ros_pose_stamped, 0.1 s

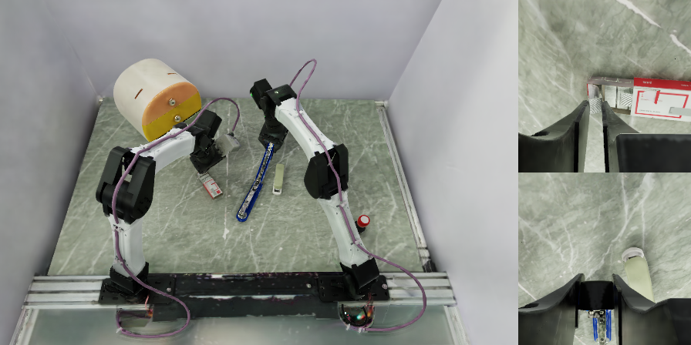R 444 -85 88, 24 -13 -96, -44 -90 2, 27. L 385 144 40, 28 -14 -95, -83 -54 -16, 12. Camera -186 4 948, 52 -4 -85, -2 -100 4
right_pose: {position: {x: 0.4436, y: -0.0852, z: 0.0875}, orientation: {x: 0.965, y: -0.222, z: 0.133, w: 0.039}}
right_gripper: {position: 0.0272}
left_pose: {position: {x: 0.3847, y: 0.1435, z: 0.0396}, orientation: {x: -0.863, y: 0.479, z: -0.157, w: 0.005}}
left_gripper: {position: 0.0116}

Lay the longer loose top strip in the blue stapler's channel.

right_pose: {position: {x: 0.4435, y: -0.0851, z: 0.0875}, orientation: {x: 0.965, y: -0.221, z: 0.133, w: 0.039}}
right_gripper: {position: 0.0226}
left_pose: {position: {x: 0.3846, y: 0.1422, z: 0.0420}, orientation: {x: -0.867, y: 0.479, z: -0.136, w: -0.036}}
left_gripper: {position: 0.0077}
